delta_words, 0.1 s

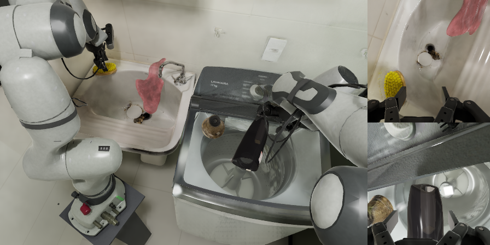R 317 781 488, -29 94 17, 86 33 -40, 88. L -370 813 845, 12 99 6, 15 4 -99, 66. Camera 1282, 0 84 54, 100 0 0

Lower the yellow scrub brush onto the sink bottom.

R up 23 near 5 tipaway 0 L left 8 down 8 away 14 tipaway 1 ccw 1 tipleft 1 open 4
